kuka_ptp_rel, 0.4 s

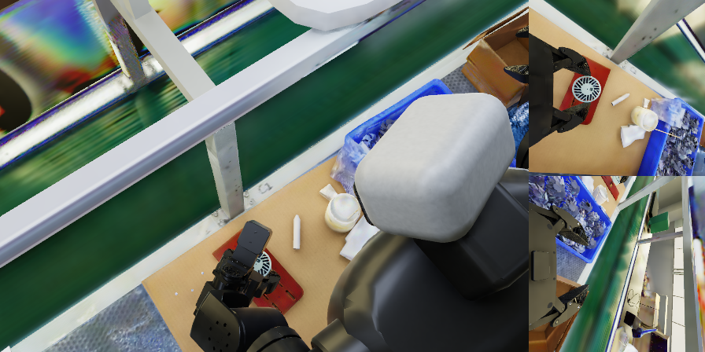R joints 18 -22 -67 -109 4 27 96, 269 -557 230, 73 38 -57, 47 -88 1, 92. L joints 21 35 -24 -147 -35 68 -61, 247 119 66, 21 -45 -87, -91 -42 -1, 64. Camera 40 251 1127, 31 -23 -92, -59 -81 0

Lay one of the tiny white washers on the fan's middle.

L: PTP_REL {A1 0.64, A2 -0.05, A3 0.22, A4 -0.10, A5 -0.06, A6 -0.66, A7 0.58}
L: GRIP(82.2)
